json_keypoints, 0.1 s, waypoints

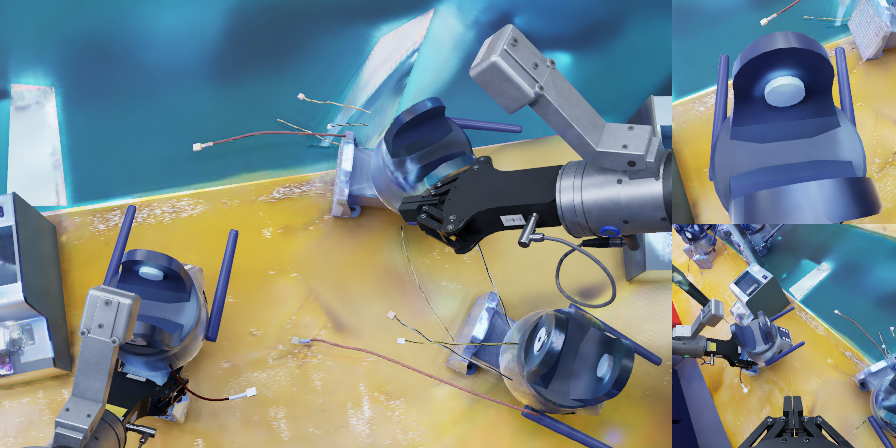R 372 -25 328, 23 75 -62, 73 -55 -40, 0. L 312 264 67, 48 -20 -85, -40 -92 -1, 60. Camera 181 73 1004, 27 -4 -96, -16 -99 0
{"right": {"points": [344.8, -115.1, 401.4, 365.0, -19.2, 331.5, 379.7, -30.2, 323.5]}, "left": {"points": [254.5, 287.7, 169.7, 296.4, 227.1, 66.9, 328.3, 300.2, 67.8]}}

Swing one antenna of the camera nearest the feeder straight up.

{"right": {"points": [352.1, -20.6, 384.6, 368.6, 61.5, 298.0, 383.6, 49.7, 292.0]}, "left": {"points": [226.9, 281.6, 168.8, 277.0, 230.8, 66.8, 297.1, 294.4, 66.8]}}
